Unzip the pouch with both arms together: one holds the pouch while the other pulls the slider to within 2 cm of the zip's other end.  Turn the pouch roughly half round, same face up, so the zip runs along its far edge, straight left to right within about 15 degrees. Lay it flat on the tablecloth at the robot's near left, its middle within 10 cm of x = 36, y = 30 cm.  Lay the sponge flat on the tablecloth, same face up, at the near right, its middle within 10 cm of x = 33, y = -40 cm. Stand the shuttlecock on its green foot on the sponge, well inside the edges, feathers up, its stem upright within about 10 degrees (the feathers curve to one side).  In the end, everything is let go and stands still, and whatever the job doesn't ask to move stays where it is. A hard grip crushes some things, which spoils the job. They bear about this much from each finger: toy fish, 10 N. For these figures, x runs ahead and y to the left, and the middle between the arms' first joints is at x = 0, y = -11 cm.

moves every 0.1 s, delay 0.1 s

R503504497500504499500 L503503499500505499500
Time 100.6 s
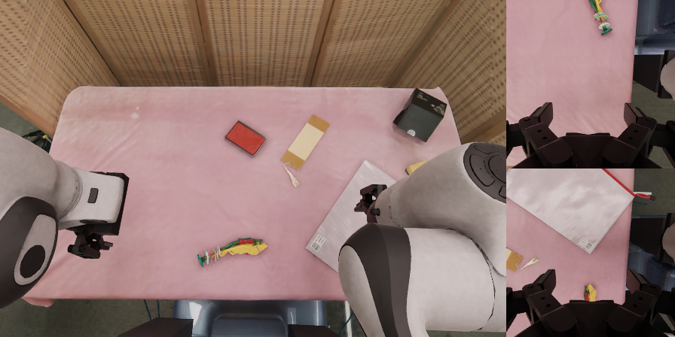C571 R555645260499600497500497400085e553557144 L431644264500600499499499400085e429558147

R506508494500508498500 L507507499500511498500
R513519486500519494500 L515515498499524495500
R519529478499527491500 L523524496498534493500
R525537472499533489500 L529532494497542491500
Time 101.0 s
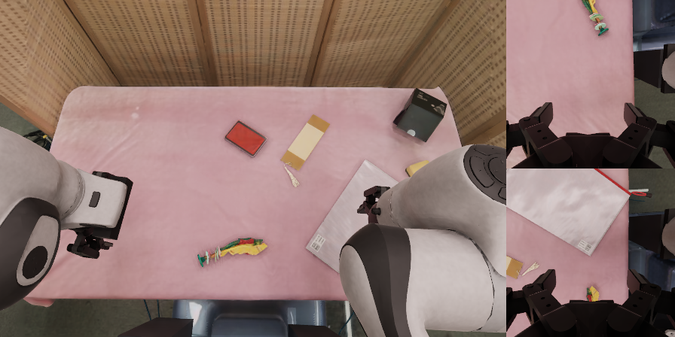C571 R557648258501600495486495401085e551558144 L434645264501600499480499402085e426557149

R528540468499536487500 L532537493495546490500
R530540467498537487500 L533538493494548489500
R530540467497538487500 L533538493493549490500
R530540468496538487500 L532538494492549491500
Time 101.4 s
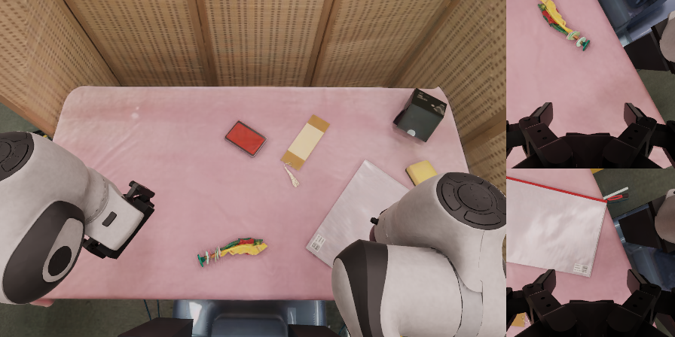C571 R564659249509599489450494413085e545558143 L442654262507599492437499422085e421555155

R529540469495538488500 L532538494491549492500
R529540469494538489500 L532537495489549493500
R529541470493538490500 L532536496489549494500
R529542471491538491460 L532535499488549496500
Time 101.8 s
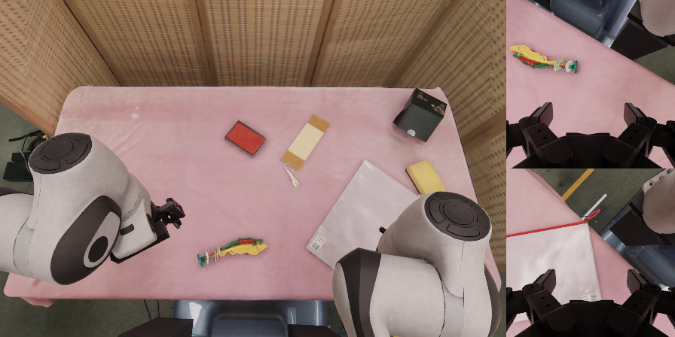C571 R572669240512597478420497439085e539557148 L451664259506598480407499463085e419552167

R528543471490538492460 L531534500488549497500
R527543472489538493460 L531535501487549499469
R526544472488538495468 L530535501487550500469
R526544472487538496478 L528535501488550503473
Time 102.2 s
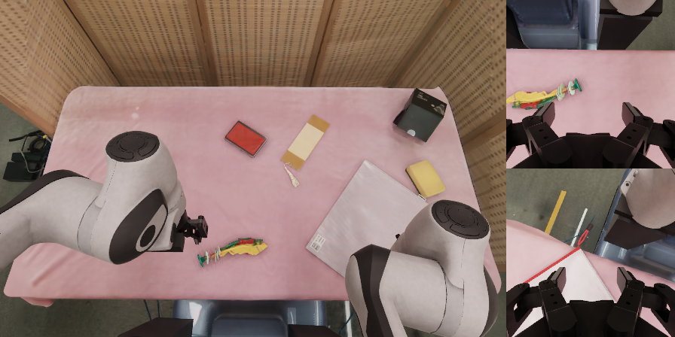C571 R580679231507594465403498475052e539554160 L461673258497595470401500512070e425550182

R525545472487537498488 L527535501488551505483
R523544474488535499500 L527535500489551507493
R520543477489532500500 L527535500489551507500
R514541481491524501500 L526536501490549508500
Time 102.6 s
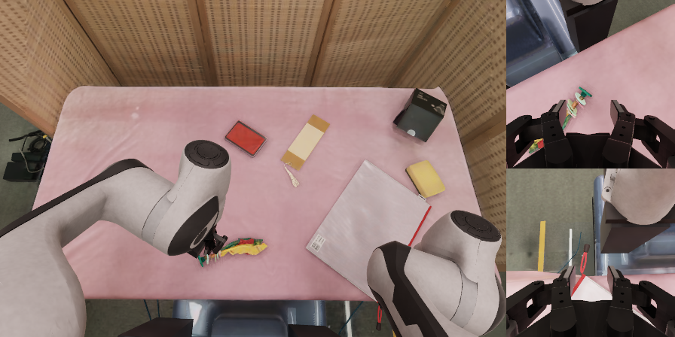C571 R587691221494589455401500512040e546550176 L469682257476592469419499559053e435551195

R508541483493516501500 L525536502491547509500
R503534487496509501500 L520539503493537507500
R501528490497504500500 L515542504495528506500
R501519494 L508537504496517504500
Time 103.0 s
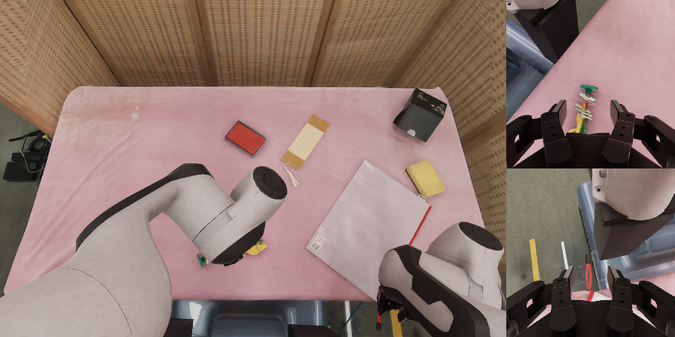C571 R588700217487587452403499525040e556550187 L476692256459588477449499586053e446554203

R501512497 L502530505497509503500
R502507498 L500519505498505501500
R502505499 L500510505499503501500
R503504499 L500505505
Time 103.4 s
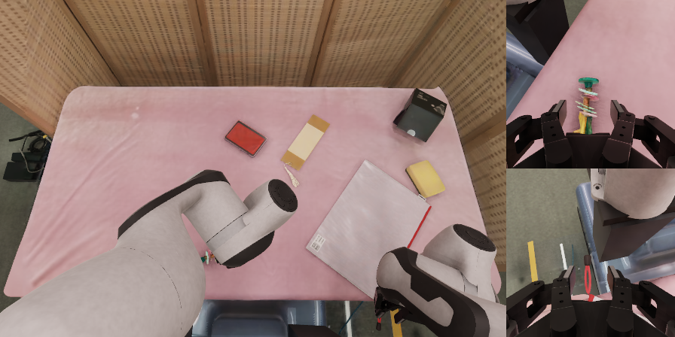C571 R588702216487586451403499525040e559550189 L477699256456587478455500589053e451556208

R503504499 L499503505
R502504498 L499503504
R501504498 L498504503
R500503499 L498504502
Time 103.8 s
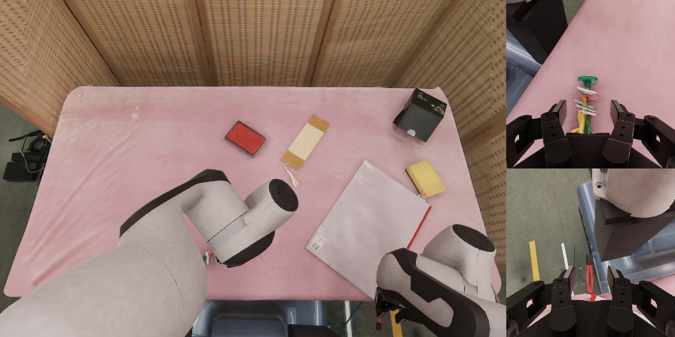C571 R589703216487586451403500525040e559550190 L477699256456587478455500590053e451556208

L499504502
L499502502
hold
hold
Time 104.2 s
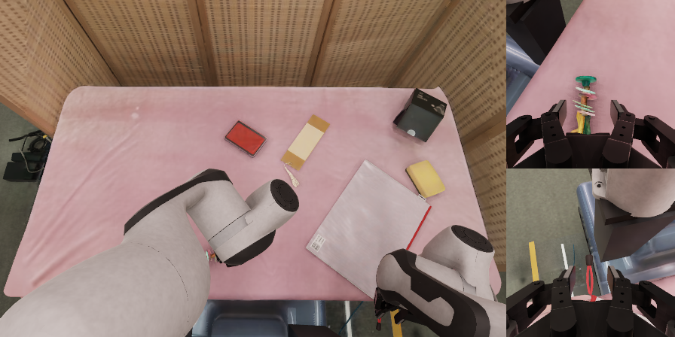C571 R589703216487586451403500525040e560550190 L477700257455586478457500590053e452557209

hold
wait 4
R500502498 L499503497
R500505496 L498507495
R500512492 L497515493
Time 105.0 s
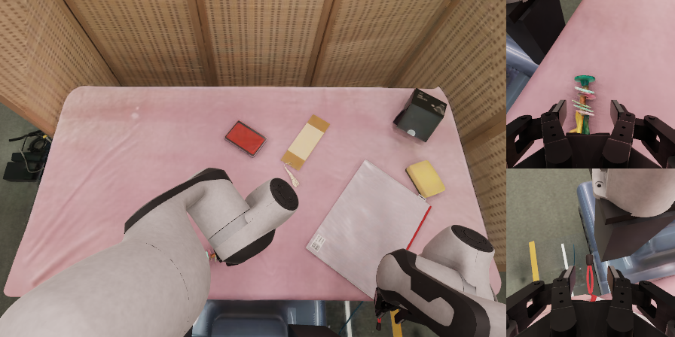C571 R589703216487586451403500525040e560551191 L477700257455586478456500590053e452557210

R500519487 L496523490
R497523484 L496529491
R495525483 L496532492
R494524484 L497530494
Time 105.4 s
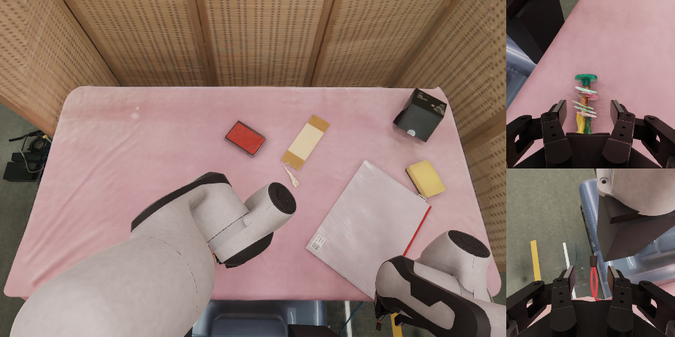C571 R590708213489587451403501524040e564551193 L476706256455586478458501591053e454559212

R494522486 L498528495
R494518488 L499520496
R495515490 L500514497
R496510493 L500508498
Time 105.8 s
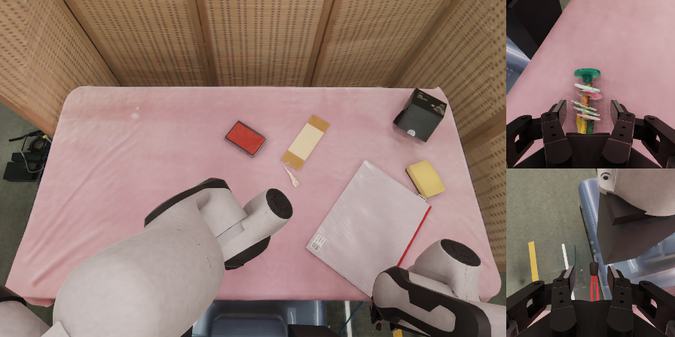C571 R589713210488586451403501524040e569553197 L475712255455586477458502591053e457562216

R496507495 L501504499502498500500
R497504497500501501460 L501502500502498500500
R498502497500501501460 L501502500502498500500
R498502497500501500464 L501502500502498500500
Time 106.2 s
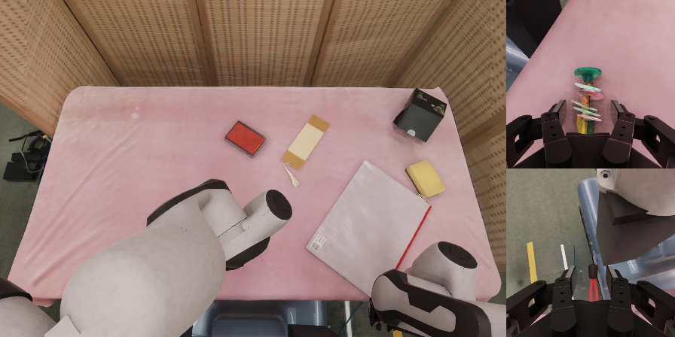C571 R588714209488586451403500525031e571553198 L475713255455586477458502591053e458562216

R498502498501501500474 L500502499
R498502498501501500484 L500502498
R498501498500501501492 L500501498
R498501498500500501492 L500501498
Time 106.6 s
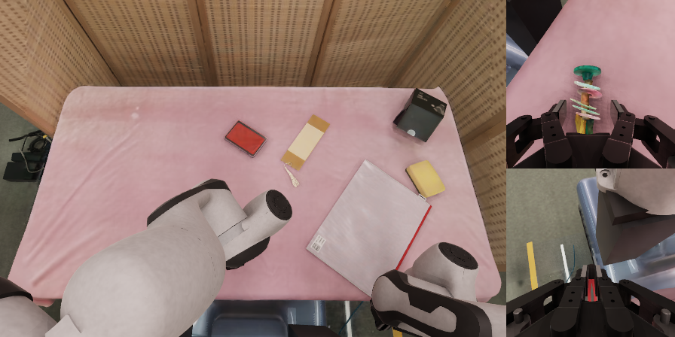C571 R589715209487586451403500525008e571553198 L476713255455587478456500590053e458562217

R498501498500500501492 L500500498
R498501498 L500500498
R498501498
R498501498
R498500498
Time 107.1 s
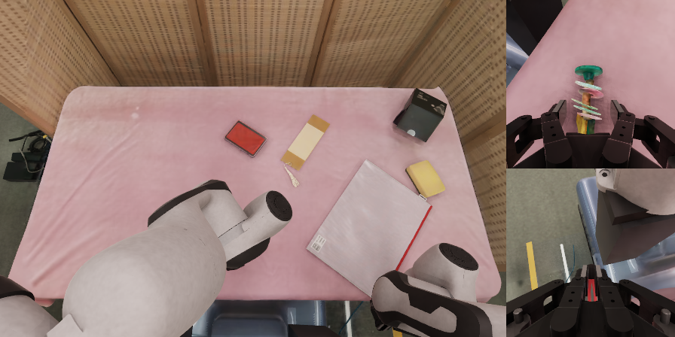C571 R588715209487587452403500526008e571553198 L476713255455586478457500590053e458562217

R498500498
R498500498
R498500499
hold
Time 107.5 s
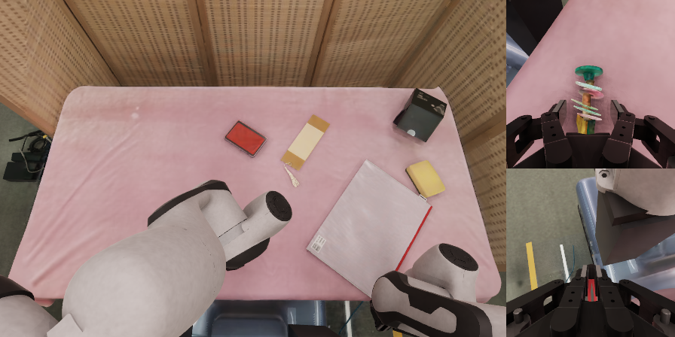C571 R588715209487586451403500526008e571553198 L475713255455586478456500590053e458562217

hold
hold
hold
hold
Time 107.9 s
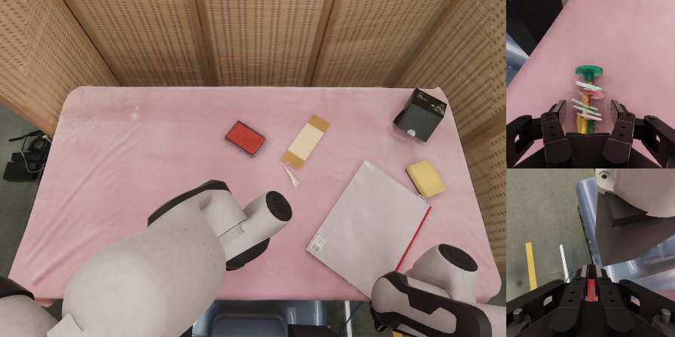C571 R588715209487586451403500525008e571553198 L476713255455586478456500590053e458562217

hold
hold
hold
hold
hold
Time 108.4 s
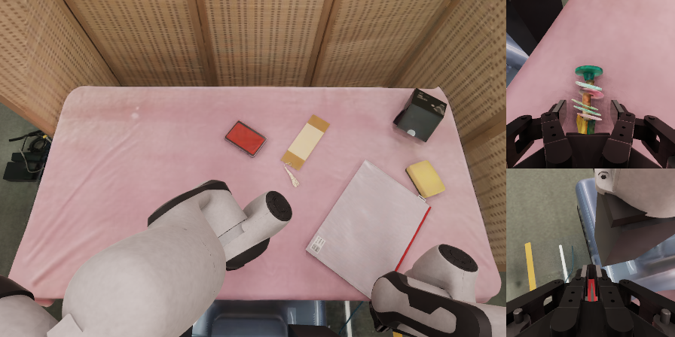C571 R588715208486586451403499526008e571553198 L475713254455586478457500590053e458562217

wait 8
L499501500
L499502500
L499502500
L499503500
L500503500
L500502501
L500502501500499500478
L500502501500499500478
L500502501500500500482
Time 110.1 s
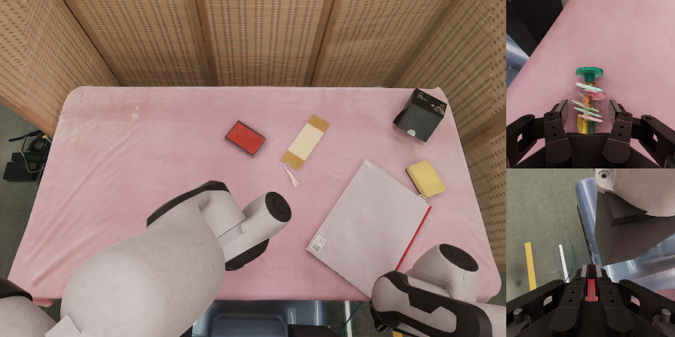C571 R588715209487586452403499526008e571553198 L475713254455587478456500590039e458562216

L500502501500500500492
L500502500
L500502500
L500502500
L500502500
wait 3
L500501500
hold
L500494500
L500488500
L500480500
L500472500
L500470500
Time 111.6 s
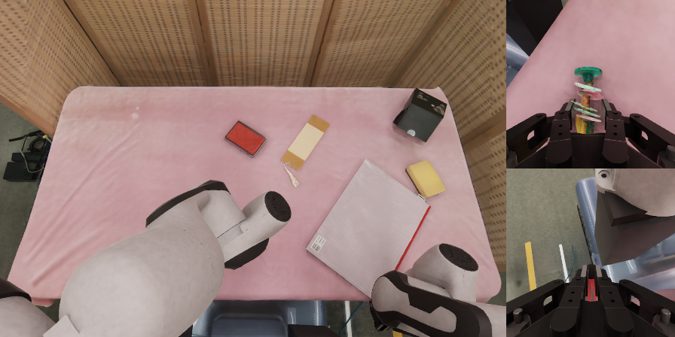C571 R588715209487586452403499525008e571553198 L475713255455587478456500590031e457561216

L499471498
L498476497
L497481495
L497485494
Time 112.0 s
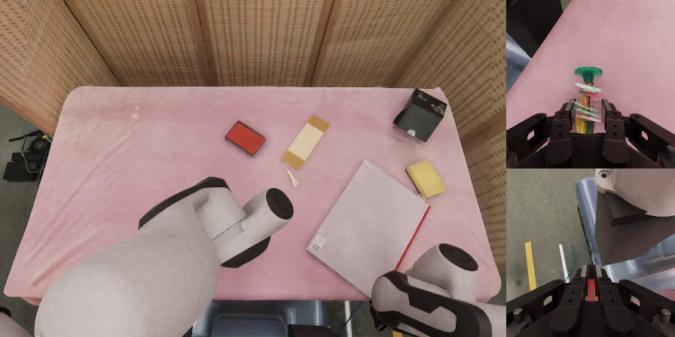C571 R588715209487586452403499525008e571553198 L476708256456587480456499590031e455560214

L497487494
L497488494
L497488495
L498489496
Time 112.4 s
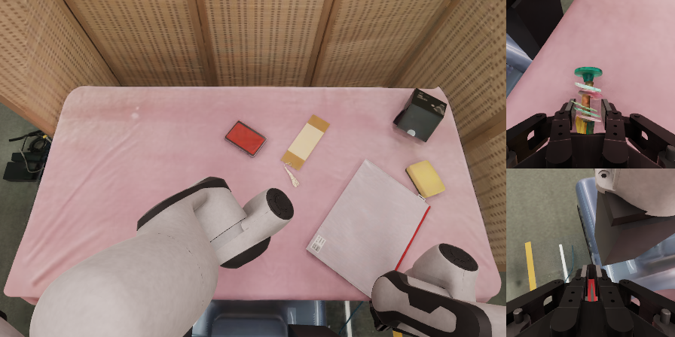C571 R588715209487586452403499525008e571553198 L475707255455587479456499590031e454559213

L499491497
L500495497
L501498498
L501501498
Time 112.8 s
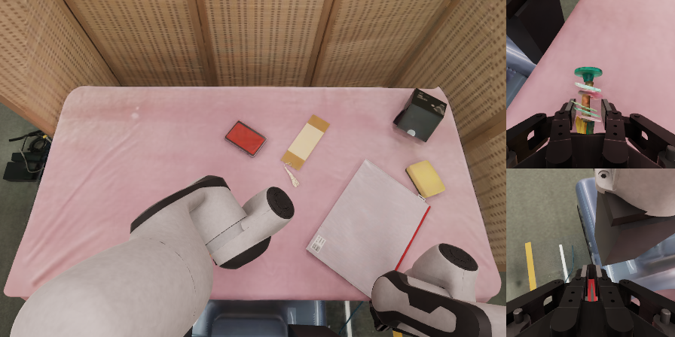C571 R588715209487586451403499525008e571553198 L475705255455587479457500590031e453558211

L501502499
L501502500
L501502501
L501502501
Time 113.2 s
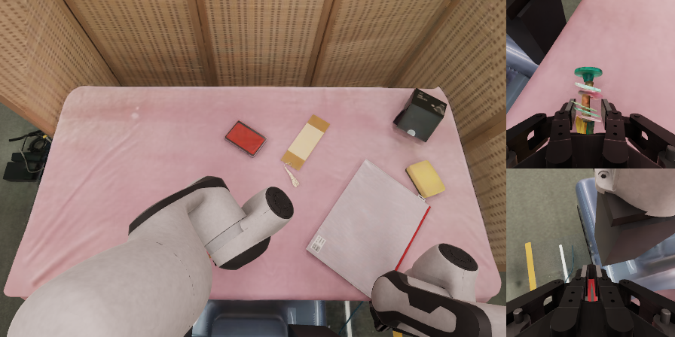C571 R588715209487586451403499526008e571553198 L475705254455587478456500590031e453558211

L501502501
L501502501
L501502501
L501502501
R501498500 L501497501
R501496500499500500492 L501492501
R504492499498499500492 L499480501500498500500
R507488497497497500492 L498468501500497500500
R516487494498492499492 L492465502500490500500
R525487491498487499492 L487466503501484499500
R535488488499482499492 L479474503501477499500
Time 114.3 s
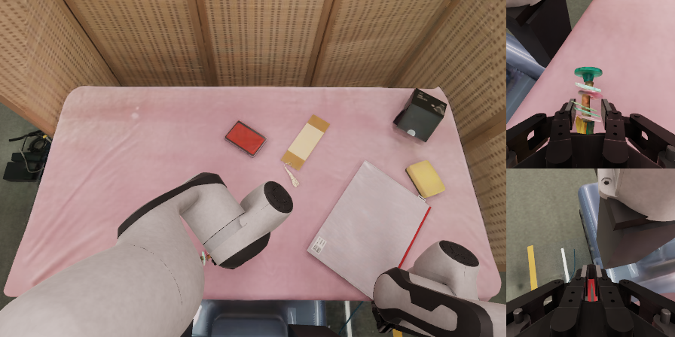C571 R590713208489584448402501522008e570553197 L474698254457586473450502587031e449556208

R542489486500480500492 L473481503502472500500
R548490486500478500492 L469487501502468501500
R551490487500476501492 L468490498502467501500
R554490491500474500492 L468490497502466501500
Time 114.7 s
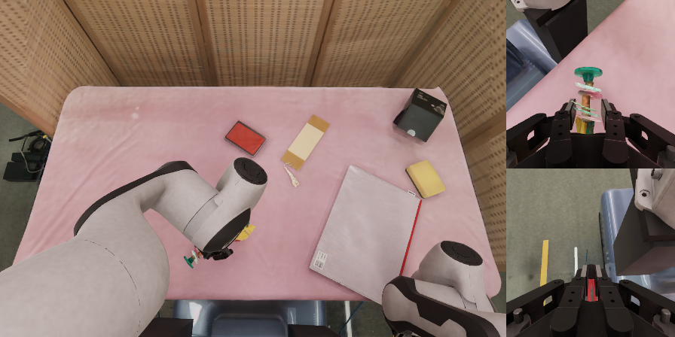C571 R601711205500584445400501501008e570553195 L466694256467587462427502569031e444554206

R555491494500472500492 L469489496502466501500
R556493501500470501492 L470488496502466501500
R555496507500469501492 L470487496502466501500
R554499517501468502492 L470488496502467502500
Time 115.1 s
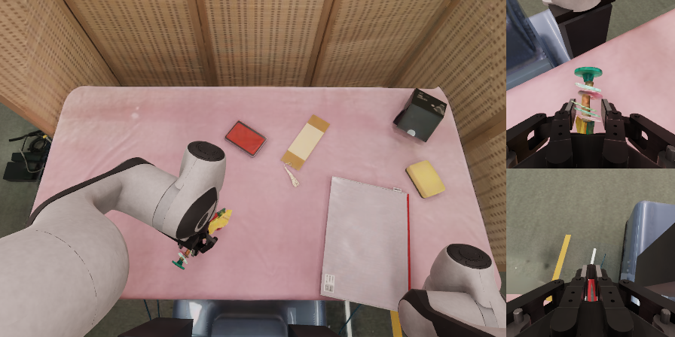C571 R617708205517582446404502473008e572553194 L457692256481587454409502541031e439553205

R552502525501468502492 L471488495501467502500
R547505534501468503492 L471488495501466502500
R544507541501468503492 L472488495501466501500
R540508549501468504492 L472488495501466501500
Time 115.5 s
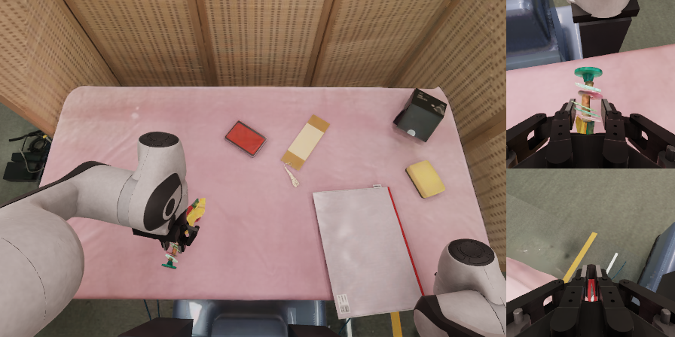C571 R629706212532582452414503448008e574554195 L450691256494587451401501513031e434552203

R537508556501467504492 L472488495501466501500
R531508561500466503492 L473488495501466501500
R527508565500466503492 L473488495501466501500
R521508565500465503492 L474489495501466501500
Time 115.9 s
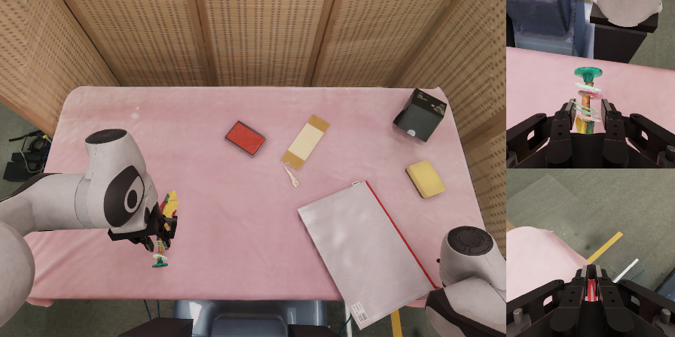C571 R640706230545583466437502422008e579556200 L439688257513587452403501476031e429551199

R517508565500465503492 L474489496501466501500
R511508561499466502492 L475490496501465501500
R506507558499466502492 L475490497501465501500
R499507555499467502492 L475491498501465501500
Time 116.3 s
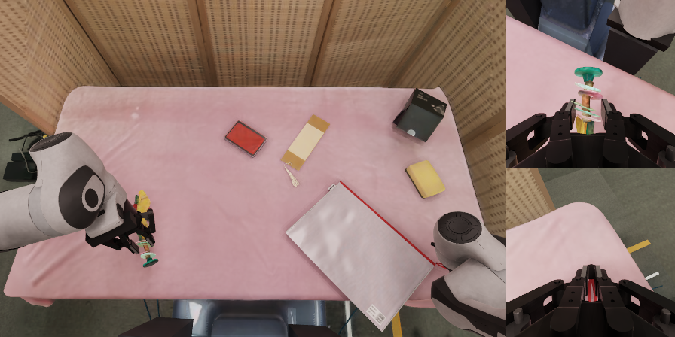C571 R643707247553583480462502407008e581559205 L432686256525587458414501449031e425550195

R494506553499468502492 L474491499501466502500
R486506549499470502492 L474492499502466502500
R480505547499472502492 L475493500502466502500
R469505540499477502492 L475493500502465501500
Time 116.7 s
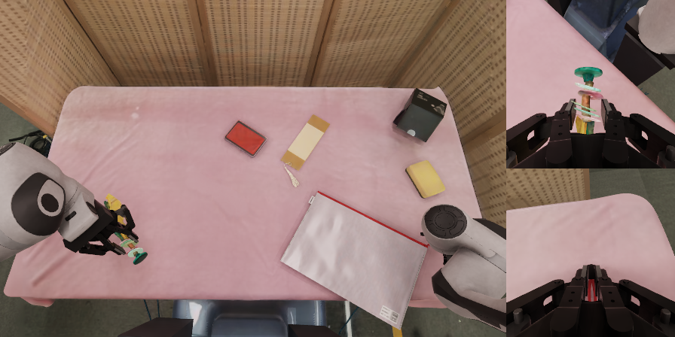C571 R639707265557582498494502400008e582561210 L422683257538587469438500421031e421550188

R461504534499482502492 L475493499502465501500
R451504525499487502492 L475492499501465501500
R444503518499491502492 L475492500501465501500
R439502509499495501492 L476492500501465501500
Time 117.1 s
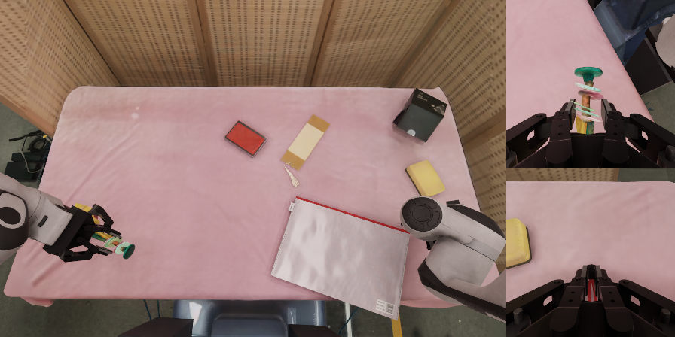C571 R626708276555583507509502400008e579561213 L413681257546588484468499405031e420550182

R437500503 L476493501501465501500
R437498500 L480494500501469501500
R437494499 L484494500501474501500
R438492499 L491496499501482501500
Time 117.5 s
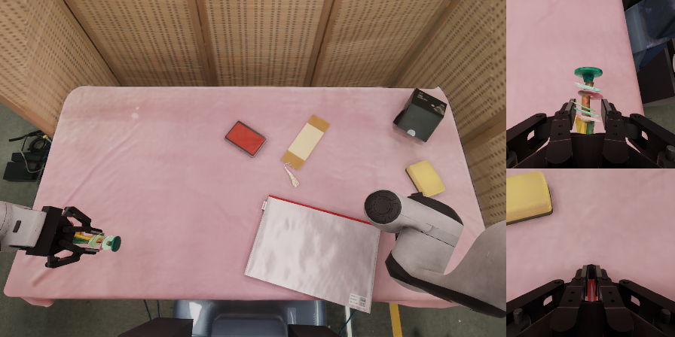C571 R605711280553584507510501401008e573561216 L405679258547588498497499400031e420550176

R439491499 L497498499501488501500
R440492499 L501499499501493500500
R440492500500499499492 L503500499501495500500
R440493501 L502501499501496500500
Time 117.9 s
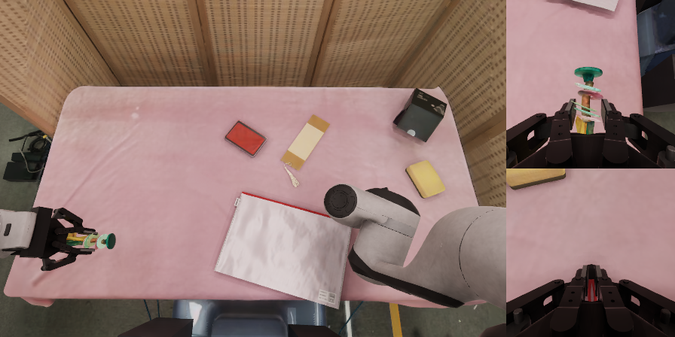C571 R586710282554584507511501401008e566560217 L404679258547588502504500400031e420551173

R440493503 L502501499500496501500
R440494505500499498492 L502500499
R439494509 L502499500
R437496513500498499492
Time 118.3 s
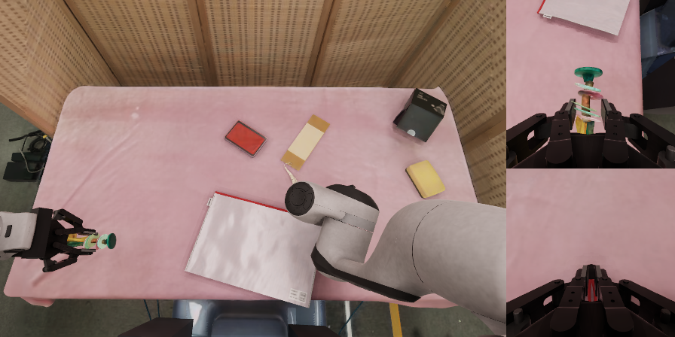C571 R563709283554584508512501401008e559560219 L404679257547588504508500400031e420551172

R436499516
R438502517499498500492
R439505518
R441506519499498500492
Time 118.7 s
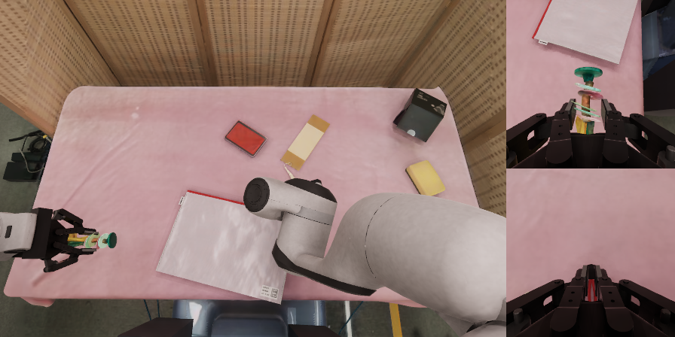C571 R542707286554583510515502401008e552562222 L405678258547588504509501400031e420551171

R441507520 L498502499
R441507521499498500492 L498501499
R440506521499498500492 L498501499
R439506523499497500492
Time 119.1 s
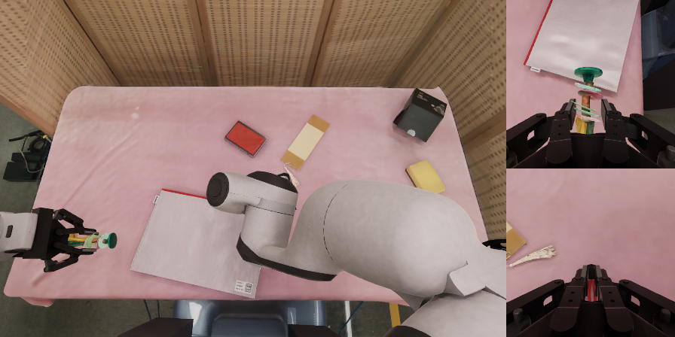C571 R523707290554583512519502402008e546566227 L405679258547588504508500400031e420551171

R438506524
R438506525499497500492
R438507526
R439507526498497500492
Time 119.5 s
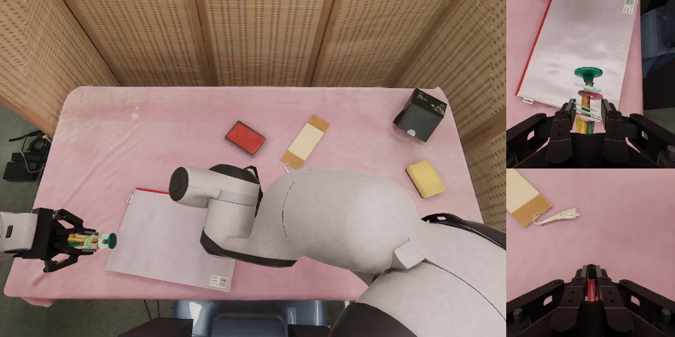C571 R503707295553583515523502403008e539572233 L404679257546588504508500400031e420551171

R440507527498497500492
R443507527498497500492
R446506527498496500492
R450506527497496500492
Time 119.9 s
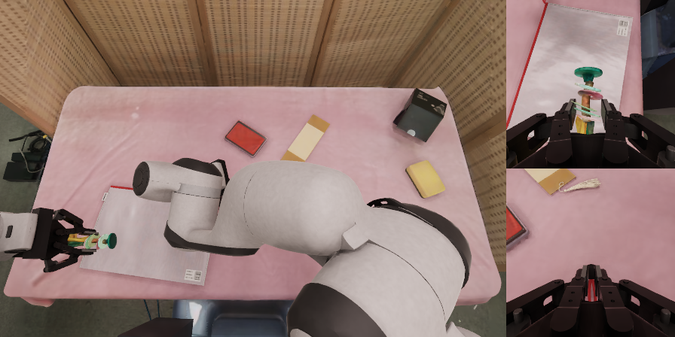C571 R484707300553583517526503404008e531580238 L404679257546588504508500400031e420551171

R454506527497496500492
R458505526497497499492
R461505526498497499492
R464505526498497499492
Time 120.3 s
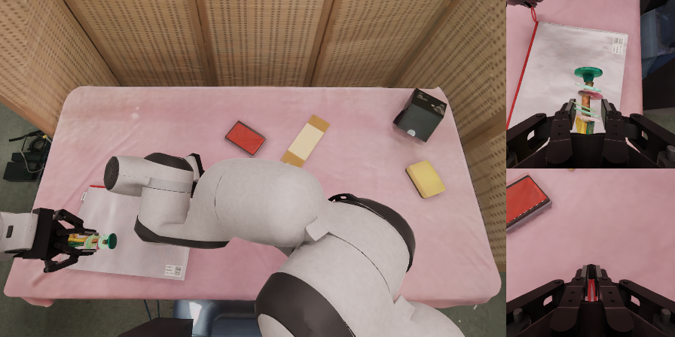C571 R469708303552584518530502405008e523588241 L404679257546588503508500400031e420551171

R466505525498497499492
R471505524498497500492
R476506523498497500492
R485509521498498501492
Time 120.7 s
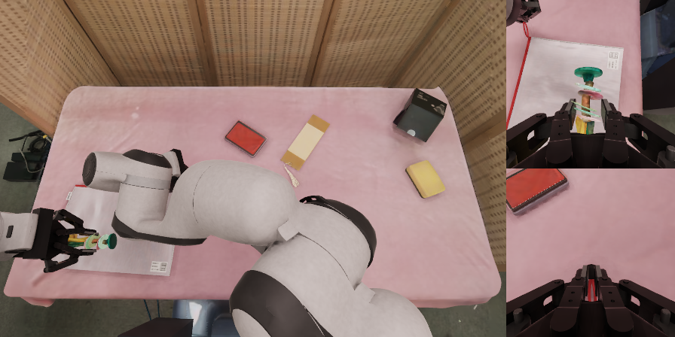C571 R458709306551584519532502405008e517595242 L404679257546588503508500400031e420551171

R493512519497499501492
R500513517497499501492
R503513515497499502492
R504509514
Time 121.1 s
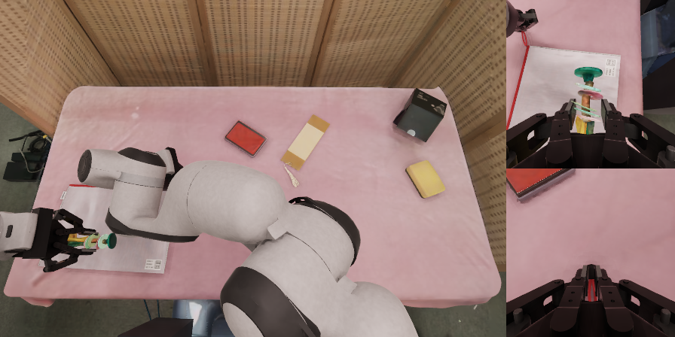C571 R455712307550585518532500405008e514599242 L404679258546589504508500400031e420551171

R505506514
R505504514 Le504499504
R505503514 Le504499503
R505503514
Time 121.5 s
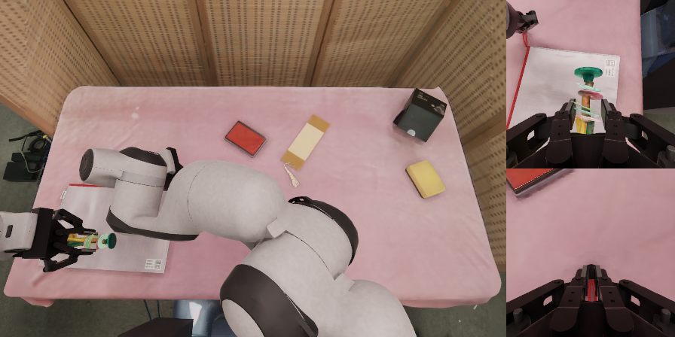C571 R455713307550585517532500405008e514600243 L404679257546589503508500400031e420551171

R505503514 L502500501
R504503512 L503500501
R502503508 L503499501
R500502504 L502499501
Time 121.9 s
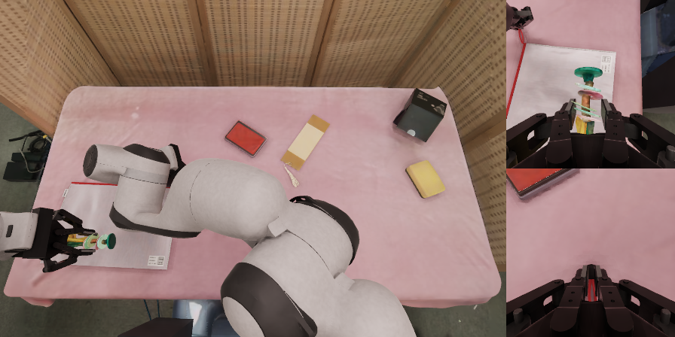C571 R457713311549585517533500406008e514601243 L404679257546589503508499400031e421551172

hold
hold
R499499498
R499499498
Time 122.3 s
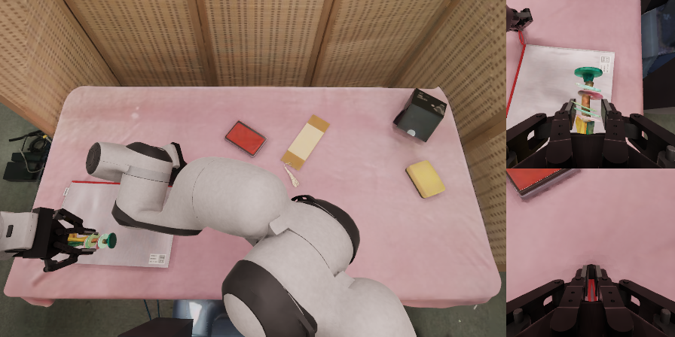C571 R457714311549586517533500406008e515601244 L404679258546589504508500400031e421551172

R499499498
R499499498
R499499498
R499499498
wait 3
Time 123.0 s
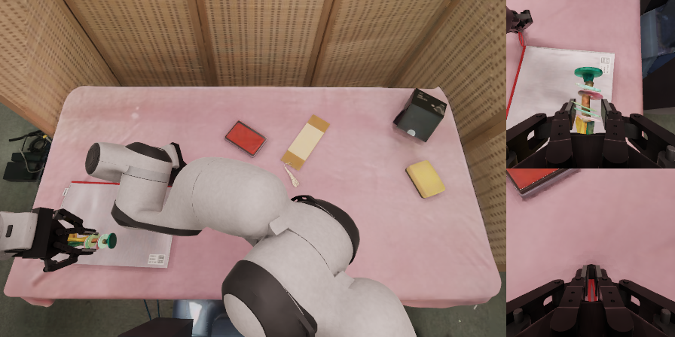C571 R456714311549586517534500406008e515601244 L404679258546588503508500400031e421551172

hold
hold
R502499500501500499514
R502499500501500499510
R502499500501500499510
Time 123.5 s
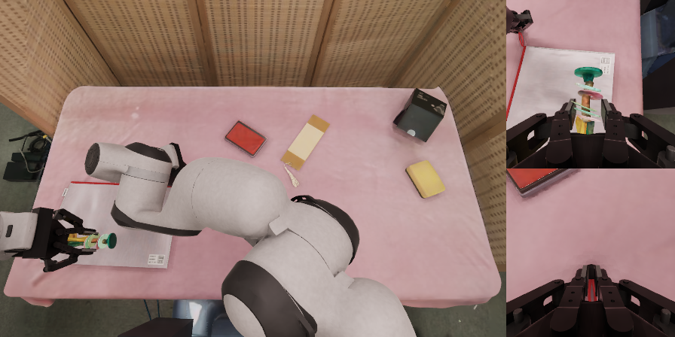C571 R456714311549586517534500406017e514601244 L404679258546588503508500400031e421551172

hold
R502499500
R502499500
R502499500
R502499500
R502499501
R502498501
R502498501
R502498501
R500492500
R498487500
